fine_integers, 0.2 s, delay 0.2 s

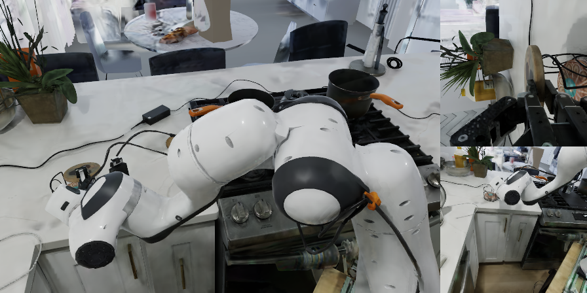R 749 131 133, 82 -51 -27, -23 15 -96, 10. Camera 75 481 767, 44 -65 -62, -82 -57 1
74865,13131,13292,-10300,18566,-14008,1019

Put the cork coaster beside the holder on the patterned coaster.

78234,14258,12517,-10677,18568,-13705,22
